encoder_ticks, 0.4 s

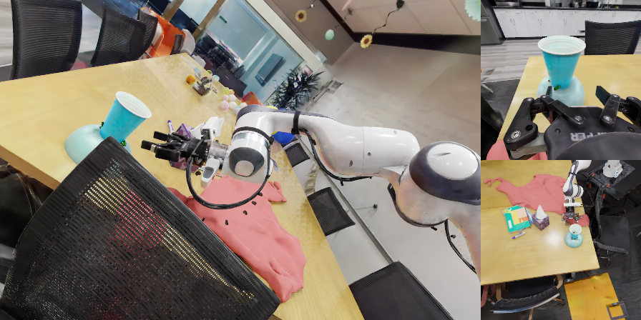R joints -12 61 30 -83 92 155 36, 788 234 119, 55 73 -42, 80 -60 1, 88. Camera 178 600 453, 62 -73 -28, -43 -62 66
1907,2742,2388,1105,3090,3806,2462,88

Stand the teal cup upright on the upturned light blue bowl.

1859,2655,2397,987,3089,3778,2459,88
